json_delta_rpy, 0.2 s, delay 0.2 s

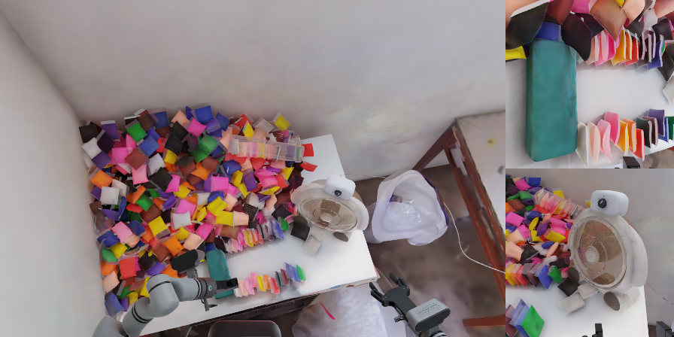R 236 -422 207, 77 30 -56, 37 -93 1, 64. L 249 16 129, 17 -53 -83, 19 -81 55, 0. Camera 64 -21 1300, 45 -2 -89, -2 -100 1

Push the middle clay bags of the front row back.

{"left": {"position": {"x": -1.3, "y": -0.9, "z": -0.2}}}
